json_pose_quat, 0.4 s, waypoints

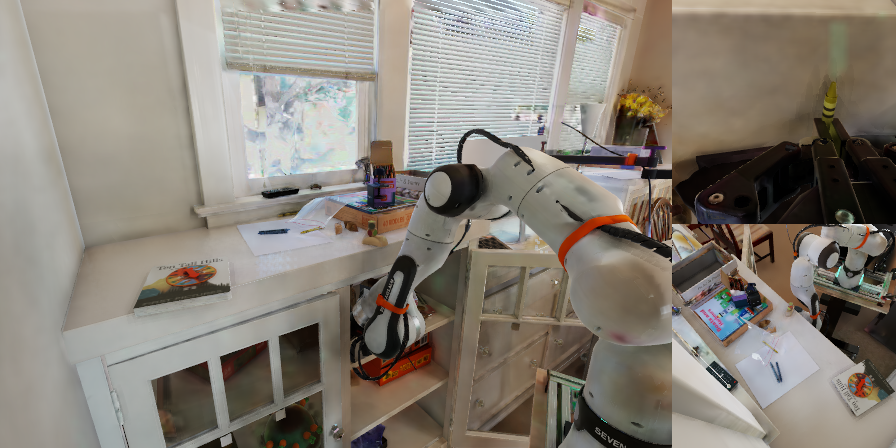R 644 -183 24, 60 1 -80, 26 94 21, 7. Camera 129 540 697, 55 -78 -29, -82 -57 -2
{"arm": {"position": [0.644, -0.183, 0.024], "rotation": [0.309, 0.159, 0.936, 0.059], "gripper": 0.007}}

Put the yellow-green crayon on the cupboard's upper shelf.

{"arm": {"position": [0.644, -0.182, 0.025], "rotation": [0.306, 0.160, 0.936, 0.062], "gripper": 0.022}}
